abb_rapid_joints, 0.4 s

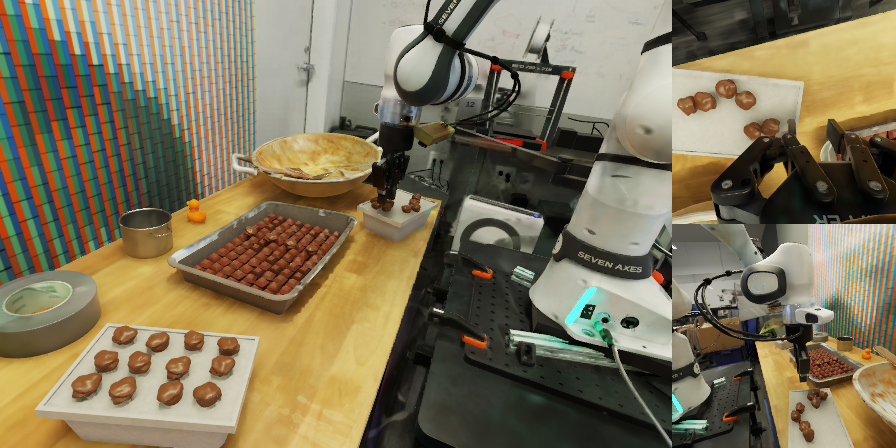R joints -10 0 -6 -153 1 152 -8, 393 -110 115, -3 1 -100, 15 99 1, 36. Camera 194 665 417, 34 -83 -44, -90 -42 11
MoveAbsJ [-9.8,0.1,-5.9,-153.5,1.2,152.3,-7.8], vmax, fine, tool0;
g_MoveTo 36.2;

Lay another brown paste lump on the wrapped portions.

MoveAbsJ [-14.3,-1.2,-11.2,-155.4,1.2,154.7,-52.2], vmax, fine, tool0;
g_MoveTo 35.6;
